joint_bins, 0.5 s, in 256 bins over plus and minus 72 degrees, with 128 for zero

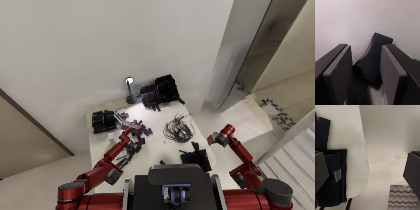R joints 139 -79 50 88 36 -110 -147, 433 -361 121, 17 3 -98, 18 -98 0, 77. L joints -120 -99 125 -37 17 15 -33, 681 233 20, 75 -29 -59, -36 -93 0, 26. Camera -85 39 1232, 62 1 -78, -2 -100 -3

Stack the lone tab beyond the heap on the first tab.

128 128 128 128 128 128 128 254 131 126 123 124 136 133 125 67
